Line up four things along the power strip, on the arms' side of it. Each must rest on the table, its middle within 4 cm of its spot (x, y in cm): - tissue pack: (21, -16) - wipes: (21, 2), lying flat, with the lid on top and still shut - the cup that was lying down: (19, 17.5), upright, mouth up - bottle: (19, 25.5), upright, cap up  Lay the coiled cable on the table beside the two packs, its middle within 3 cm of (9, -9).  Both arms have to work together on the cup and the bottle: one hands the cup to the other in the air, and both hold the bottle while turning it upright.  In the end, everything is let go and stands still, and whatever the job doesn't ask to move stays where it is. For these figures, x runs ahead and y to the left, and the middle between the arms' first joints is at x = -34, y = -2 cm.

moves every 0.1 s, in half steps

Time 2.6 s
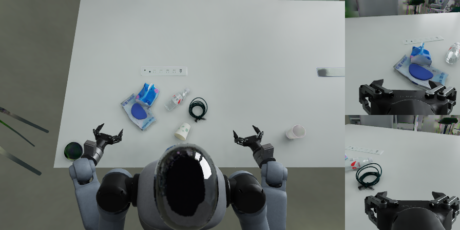C573 R599770321482558579597497524103e593723172 L433771322523559577596500472104e442735179

L511490519494502498500
L523480541488504497500
L543460578484510497500e186336575
L555474583470516498500e161290661
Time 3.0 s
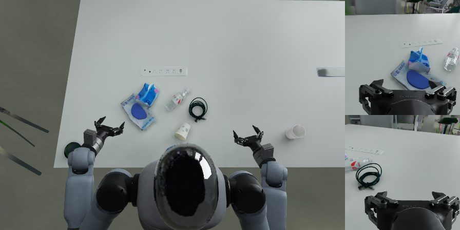C573 R599770321482558579597497524103e593723172 L437765332527563573595495470104e414723189

L571486608462518496500e197282761
L576496628456520497500e265296825
L581510643452520497500e342286866
L575516652452518499500e430268871
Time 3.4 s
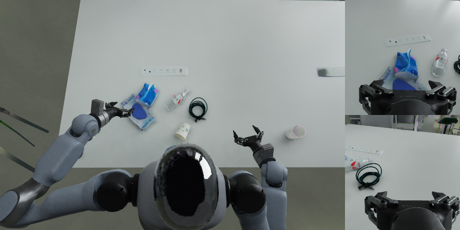C573 R599770321482558579597497524103e593723172 L451764351539576552590480461104e378691234

L565542648458516501500e513284846
L545564642464512502500e576332798
L527588617474508502500e596412727
L515600589480504501500
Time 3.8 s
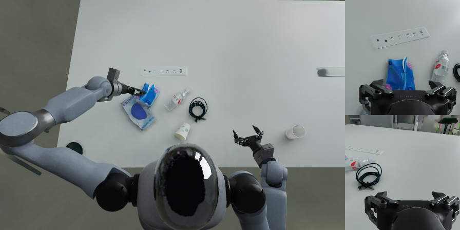C573 R599770321482558579597497524103e593723172 L464777374544585529585470458104e387663287

L507584554484502501500
L507554546492502500500
L502526526
L499508510e513494515
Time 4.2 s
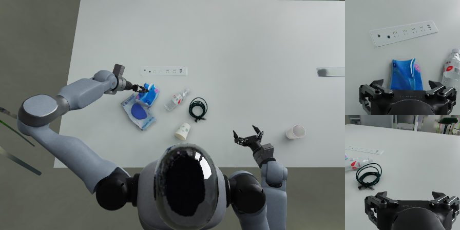C573 R599770321482558579597497524103e593723172 L465787380545586524585467459104e396665301

L498498504e506490506
hold
hold
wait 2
L511518511500504500500
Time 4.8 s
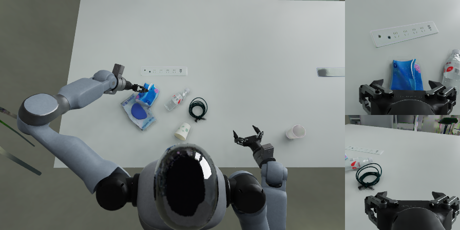C573 R599770321482558579597497524103e593723172 L465787381545586524585467458104e397665302

L521538523500508500500
L523552523500506500500
L521554521
L519544513e532518534
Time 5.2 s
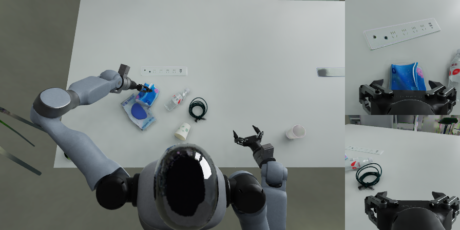C573 R599770321482558579597497524103e593723172 L470796385546586522583467455104e403670309

L517534509e530510528
L504518504500500502460
L498508498498500500460
L498502500500500500460
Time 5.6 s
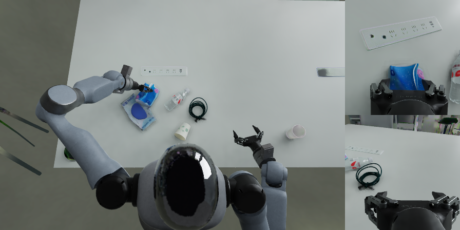C573 R599770321482558579597497524103e593723172 L472799386546586522583467455070e407671312

L498502500500500500460
L498502498500500500460
L498502498500500502460
L498478498500500502460e502478498
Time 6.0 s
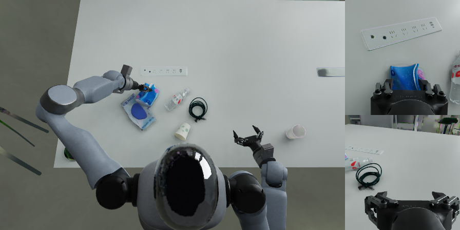C573 R599770321482558579597497524103e593723172 L471799386546586522583467455059e406670312

L498454498500500500460
L502440504
L502444502
L502468500
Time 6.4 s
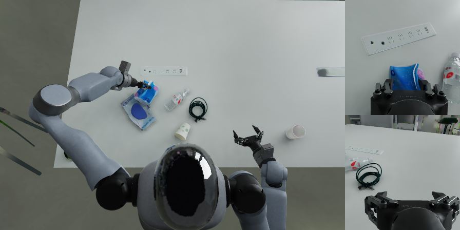C573 R599770321482558579597497524103e593723172 L471789386546586522583467455059e405664310

L500488500e504488500
hold
L502496500
L504496500
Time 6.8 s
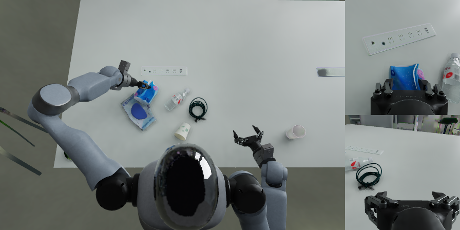C573 R599770321482558579597497524103e593723172 L471789386546586522583467455059e406662310

L504498500
L504498502
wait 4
L512480503500496500490
L524462505502492498490
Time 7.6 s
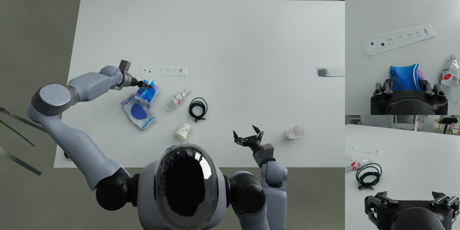C573 R599770321482558579597497524103e593723172 L473786386546586523584467457059e406661310

L561458508504492498490
L587470507502490498490
L613484505502490496490
L617496509502490498490
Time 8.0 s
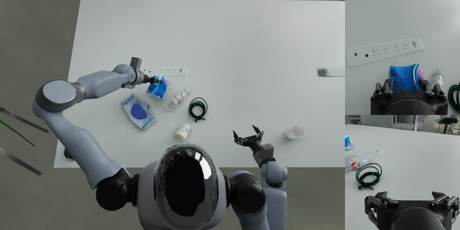C573 R599770321482558579597497524103e593723172 L491780390545584529587466464059e412659313

L619506507500492498490
L619502509502492498490
L613502513502490498490
L615502513502490498490
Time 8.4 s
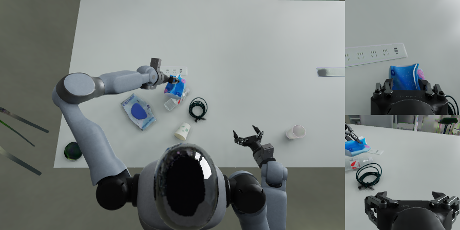C573 R599770321482558579597497524103e593723172 L515780392545583533589465470059e425663322

L615502515504490498490e558546537
L615502515502488498490e554558533
L615508515502488496490
L615508517504488496490
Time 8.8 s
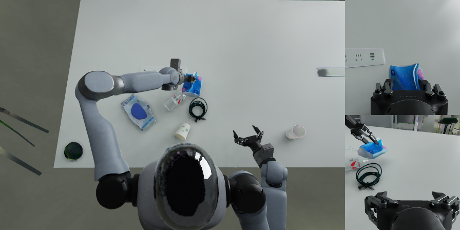C573 R599770321482558579597497524103e593723172 L539781394543581539590463476059e438673329

L587546515502488498490e557588523
L565578512502488498490e545614513
L526590506500488498490
L512570501
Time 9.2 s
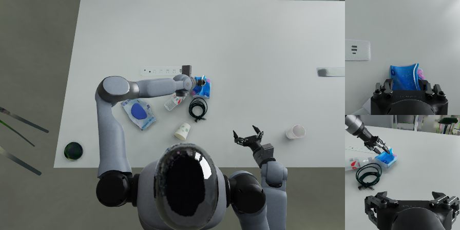C573 R599770321482558579597497524103e593723172 L551794396542580543591462482059e447688332

L498546508
L494538502e500540496
L496518502500500500540e494530496
L494510500498498500540
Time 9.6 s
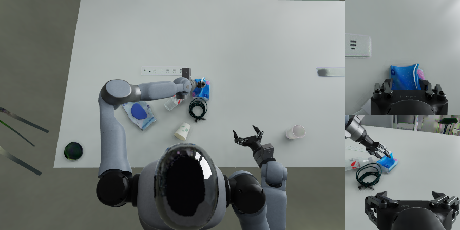C573 R599770321482558579597497524103e593723172 L551800396542580543591462482072e448694331

L494500504500498502537
L494502502500500502518
L498502500500500500505
hold
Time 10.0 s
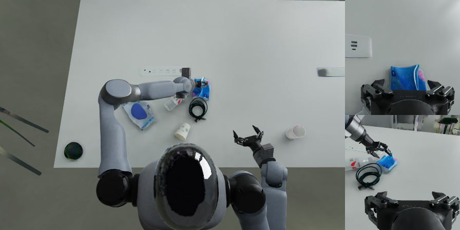C573 R599770321482558579597497524103e595723173 L551800396542580543591462482100e447694331

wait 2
R495490516498490498491 L487480491
R490478533496480494491 L479460481
R488460561493464490492 L458444465498498502500
R483450575491454489500e683468617 L441440448498496502500
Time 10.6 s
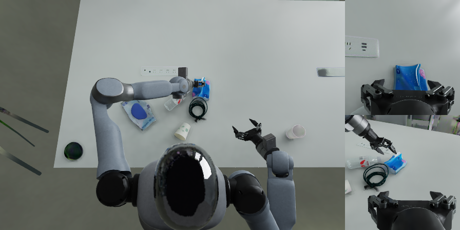C573 R596764328469562572590496542095e613722185 L543792393540581544592463484100e439689329

R485440589493448484500e695434648 L412466437496490502500e406474472
R483446587491446485500 L398492430494488504500e404490464
R474450592491446485500 L387508427492486506500
R460456593491448483500e614356697 L387506429492486506500
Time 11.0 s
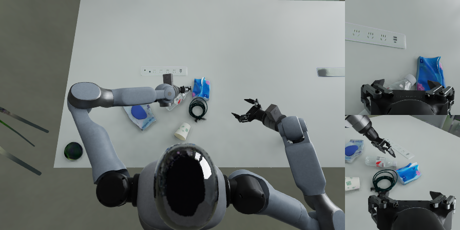C573 R588753346451570552566491575094e645704219 L521790381532583545594466495100e420685322

R429470584493452482500e579314704 L386504431494486504500
R409484578495454482500 L386506431494486504500
R394500565495458482500 L385506429492486506500
R392506563497462482500 L386504431494486506500
